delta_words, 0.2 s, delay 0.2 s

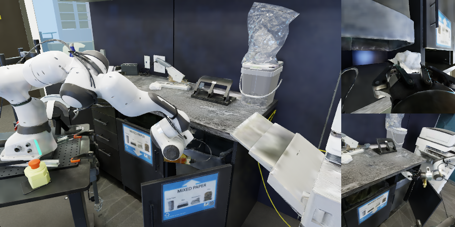R 56 609 1117, 16 29 94, -98 -3 17, 51. Camera 493, 0 39 92, 100 0 0

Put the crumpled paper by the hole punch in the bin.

R right 51 down 24 away 50 tipaway 4 cw 8 close 38
